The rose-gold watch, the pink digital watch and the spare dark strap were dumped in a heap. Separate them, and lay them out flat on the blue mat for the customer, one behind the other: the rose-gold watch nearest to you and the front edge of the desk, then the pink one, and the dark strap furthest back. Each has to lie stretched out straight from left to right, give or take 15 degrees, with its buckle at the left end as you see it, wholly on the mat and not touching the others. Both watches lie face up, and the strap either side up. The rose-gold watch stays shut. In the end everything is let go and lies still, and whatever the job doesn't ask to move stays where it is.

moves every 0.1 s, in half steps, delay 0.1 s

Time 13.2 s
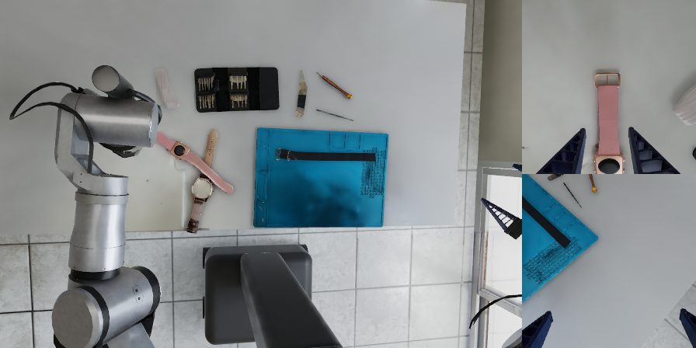C600 R658666235448567553571500570104e665638146 L468702263497600503554499584038e468624199

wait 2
L502520500
L502540500
L500544498498500502500
L496540498
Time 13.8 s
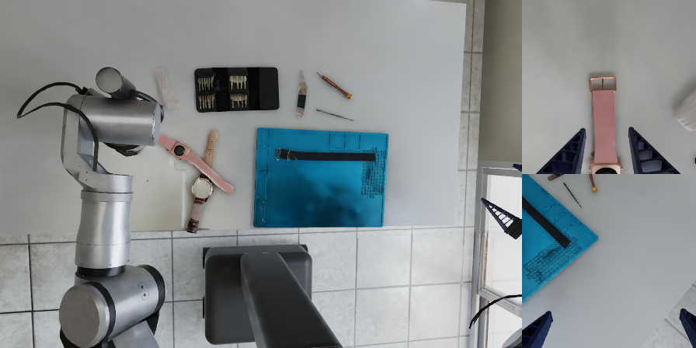C600 R658666235448567553571500570104e665638146 L468707263497600503555499584038e470625199

L498526500
L498516498
L498508500
L500504500
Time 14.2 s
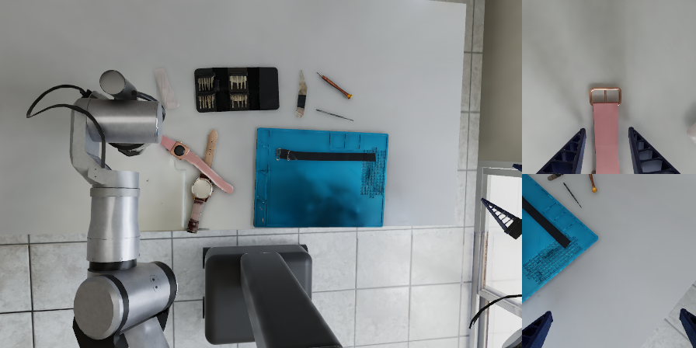C600 R658666235448567553571500570104e665638146 L468712263496600503555500584038e473626201

L498502500500502500462
L500502500500502500462
L500502500500500500477
L500500500500500500481
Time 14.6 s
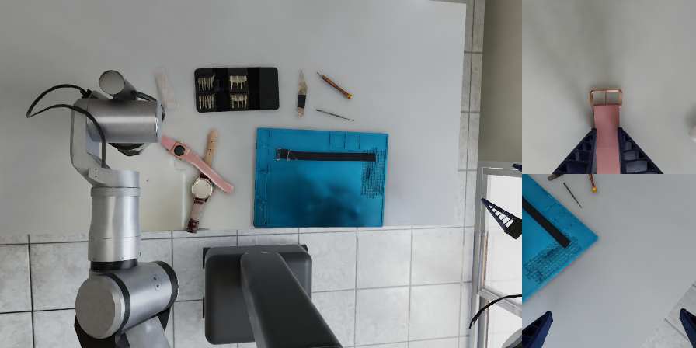C600 R658666235448567553571500570104e665638146 L468712263497600503555500583019e473626201

L500500500500500500481
L500500500500500500481
L502476500506500510490
L504470498507500512490
L510456492511506517490
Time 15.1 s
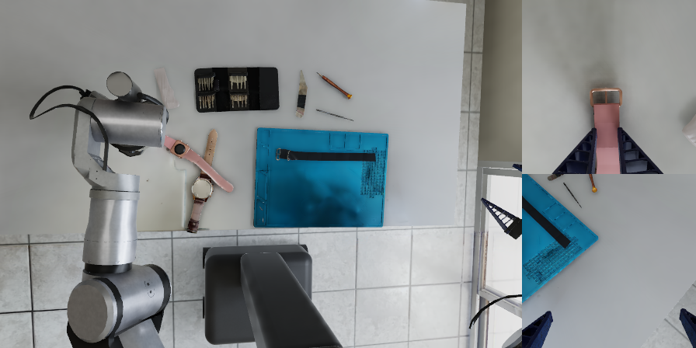C600 R658666235448567553571500570104e665638146 L468710264493600505554500584019e470626198

L515426487517504527490
L527402487524508533490
L541398480524510533490
L543396474522512531490
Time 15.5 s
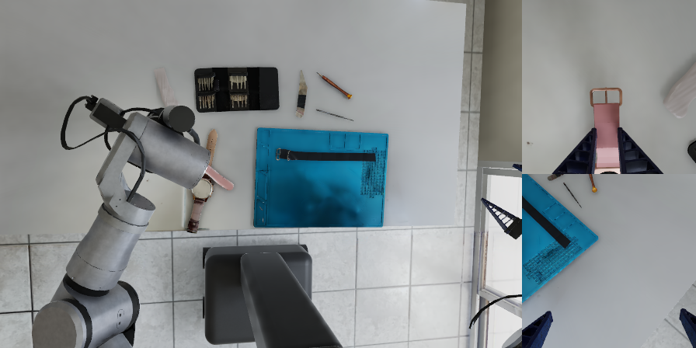C600 R658666235448567553571500570104e665638146 L471693261473595518554500584019e460625193

L547394474521514529490
L549390476521514529490
L553394473519522525490e495386526
L549392472517528523490
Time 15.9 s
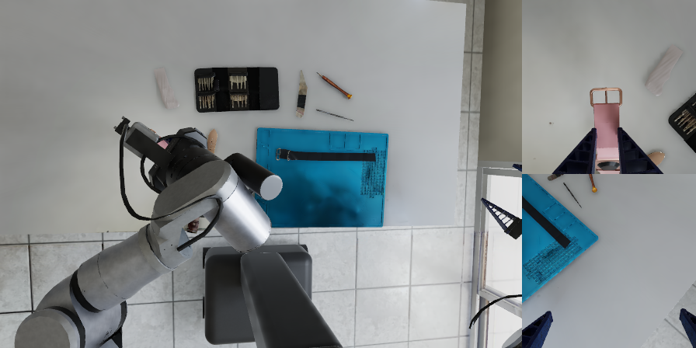C600 R658666235448567553571500570104e665638146 L480672255456583534561500579019e458616195

L553396469517532519490
L558398467517536515490
L549414472513532511490
L539428476510526510490
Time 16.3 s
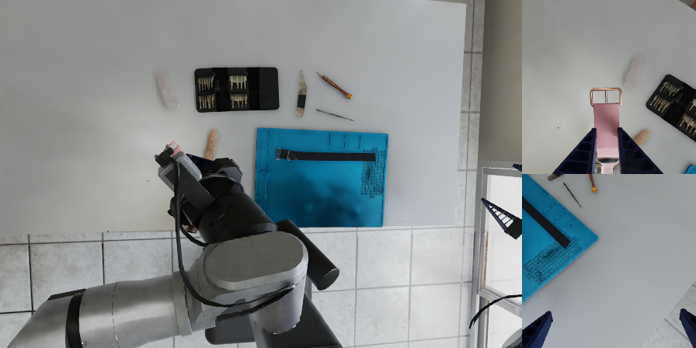C600 R658666235448567553571500570104e665638146 L492651249456573553577500564019e459594197

L519460487506514506490e508456496
L506486498
hold
hold
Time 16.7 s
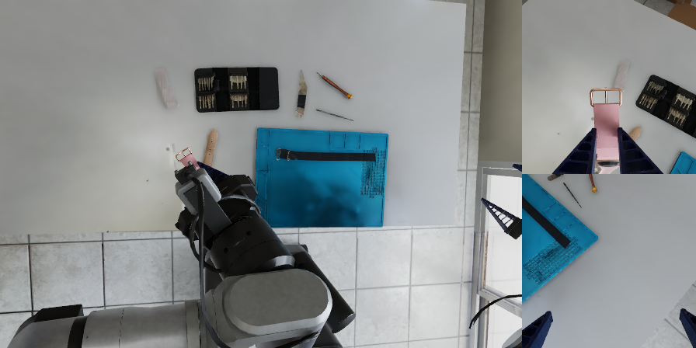C600 R658666235448567553571500570104e665638146 L495644247459569559582500557019e460586197

hold
hold
hold
hold
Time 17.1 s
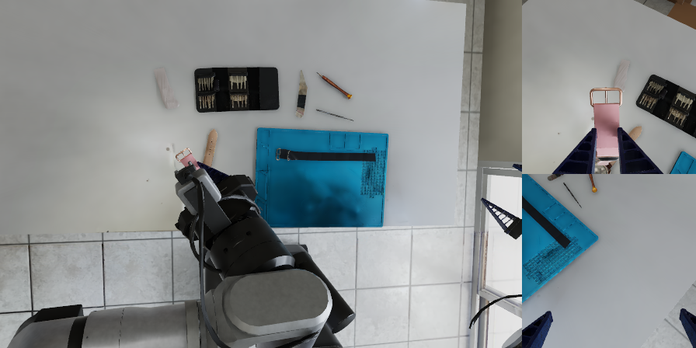C600 R658666235448567553571500570104e665638146 L495644246459569559583501557019e460586197

hold
hold
hold
hold
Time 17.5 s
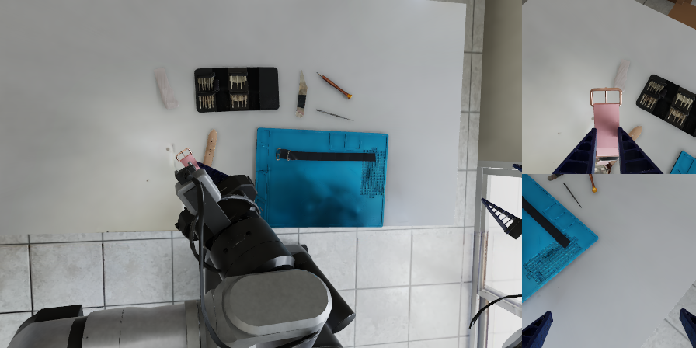C600 R658666235448567553571500570104e665638146 L495644246459569559582501557019e460586197

hold
hold
hold
hold
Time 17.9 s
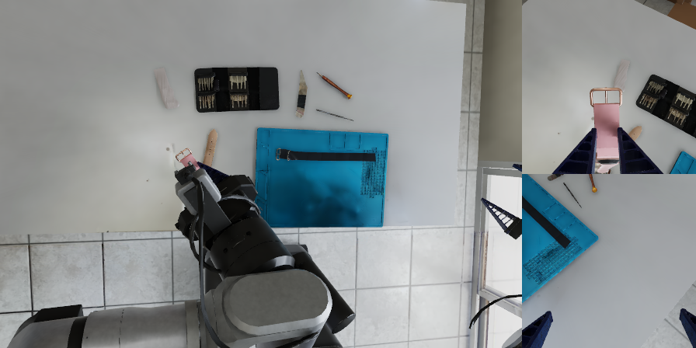C600 R658666235448567553571500570104e665638146 L495644246459569559583501556019e460586196

hold
hold
hold
hold
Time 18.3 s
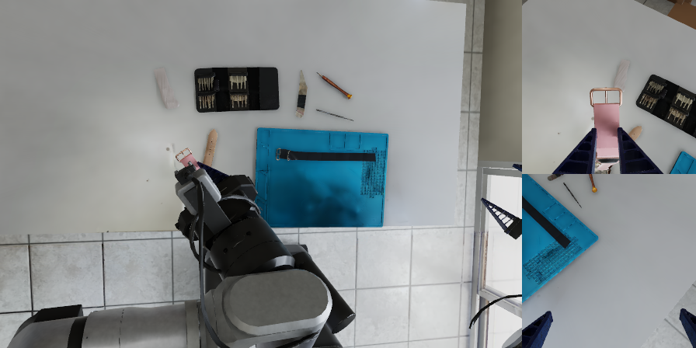C600 R658666235448567553571500570104e665638146 L495644246459569559583501556019e460586196

hold
hold
hold
hold
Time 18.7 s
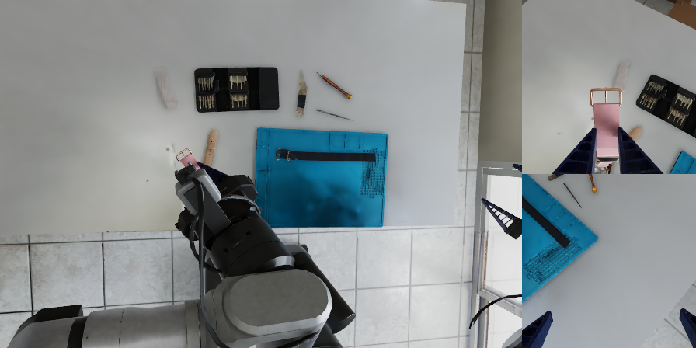C600 R658666235448567553571500570104e665638146 L495644246459569559583501556019e460586196

hold
hold
hold
hold
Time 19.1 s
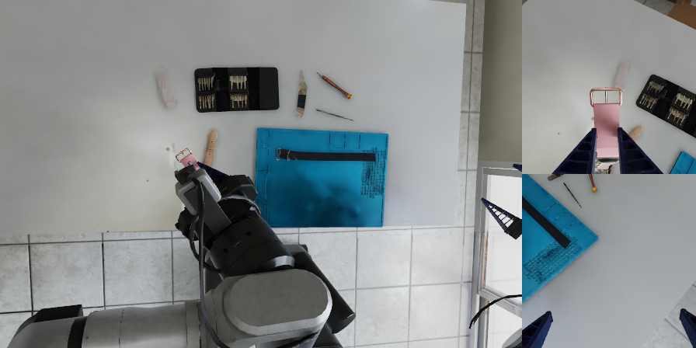C600 R658666235448567553571500570104e665638146 L495644246459569559583501556019e460586197

hold
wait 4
L528500503500516500490
L556500505502534500490
L586498508502550500490
